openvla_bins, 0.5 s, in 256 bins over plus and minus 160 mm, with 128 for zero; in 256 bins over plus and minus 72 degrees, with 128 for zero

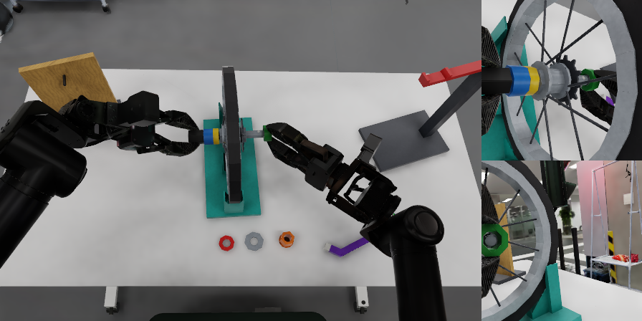R 61 -58 800, -77 -53 36, 1 56 83, 34. L -100 -51 792, 69 8 72, 6 98 -17, 28. Camera 861, 3 -42 -90

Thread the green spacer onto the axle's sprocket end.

116 129 128 128 128 128 0 128 128 128 128 128 128 0
